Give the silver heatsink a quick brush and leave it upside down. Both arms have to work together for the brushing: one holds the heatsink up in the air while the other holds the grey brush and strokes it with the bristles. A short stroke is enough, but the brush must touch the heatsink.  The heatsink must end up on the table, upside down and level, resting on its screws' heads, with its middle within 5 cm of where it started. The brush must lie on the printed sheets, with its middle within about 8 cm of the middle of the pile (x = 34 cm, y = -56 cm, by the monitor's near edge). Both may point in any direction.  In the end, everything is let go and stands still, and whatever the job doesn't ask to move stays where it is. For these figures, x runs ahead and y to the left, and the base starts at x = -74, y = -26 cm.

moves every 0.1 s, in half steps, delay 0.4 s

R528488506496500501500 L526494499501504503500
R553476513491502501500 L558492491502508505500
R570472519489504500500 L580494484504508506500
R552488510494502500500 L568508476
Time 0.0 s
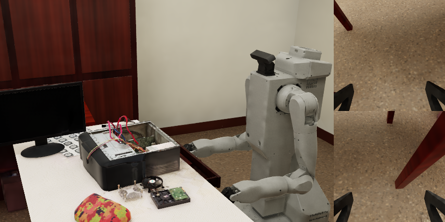C520 R491795772423561481466485593089e639763814 L538793633428560464467516593089e681763691 E500529

R549480505494502500500 L560506486502506501500
R553466511492502499500 L561492497504510506500
R560452511489502502500 L576486489502510505500
R543480511494502500500 L563506480
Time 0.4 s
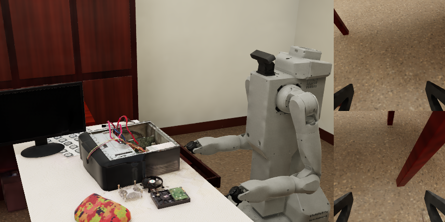C520 R501791775422559479467489594089e648762816 L549790631424557469471512595089e690761690 E500529

R536476507494502498500 L557506489502506501500
R537454505494502500500 L559492496504508506500
R538434505493502502500 L577486487504508506500
R532436505494502500500 L584490479501508503500
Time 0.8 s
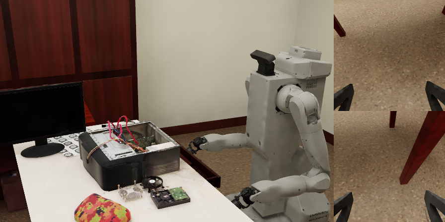C520 R511784777421557477467494594089e657761817 L560787631419554476477509597089e702759688 E500529

R526438503 L578482486503510503500
R519434500496502501500 L572476488503508503500
R511420498 L571452481502508505500
R505408498e477506504 L571434479502508507500
